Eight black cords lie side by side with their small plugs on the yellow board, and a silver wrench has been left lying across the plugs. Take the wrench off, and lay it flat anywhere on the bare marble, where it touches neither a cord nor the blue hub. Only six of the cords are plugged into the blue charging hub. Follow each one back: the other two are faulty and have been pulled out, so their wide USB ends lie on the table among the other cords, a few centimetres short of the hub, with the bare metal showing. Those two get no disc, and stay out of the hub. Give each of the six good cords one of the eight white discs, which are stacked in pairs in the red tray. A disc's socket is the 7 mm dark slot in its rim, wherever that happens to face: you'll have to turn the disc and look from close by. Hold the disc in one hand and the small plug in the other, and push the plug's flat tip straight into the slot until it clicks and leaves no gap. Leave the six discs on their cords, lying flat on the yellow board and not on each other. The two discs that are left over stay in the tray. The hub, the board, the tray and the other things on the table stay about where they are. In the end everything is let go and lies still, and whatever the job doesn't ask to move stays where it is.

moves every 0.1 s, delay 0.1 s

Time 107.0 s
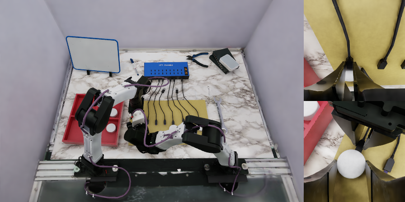C561 R479735344468542585593499535048 L481737356499600504600502493011

R491489501501500506510 L502497500501500499513
R491489501501500506508 L502497500500500499512
R487486500501499509500 L500497497
R484485498501499510500 L499497496
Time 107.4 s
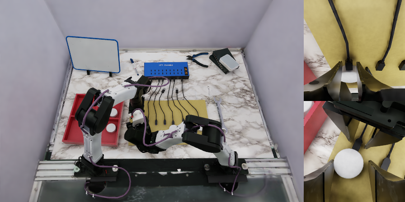C561 R481736345470543585594495535058 L481737357500600506600501493023

R484485498501499511500 L499497496
R484485498501499511500 L499497496
R483471497502500512500 L499486498
R484459495501500512500 L499476501
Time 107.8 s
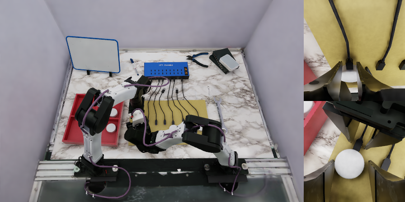C561 R481736345470543585594496535058 L481737357500600505600501493023

R488451491501500511500 L498468506499504500500
R491449487501500510500 L498464513500508500500
R523467483500501506500 L482456520504527499500
R554487481499502502500 L465450524507546498500
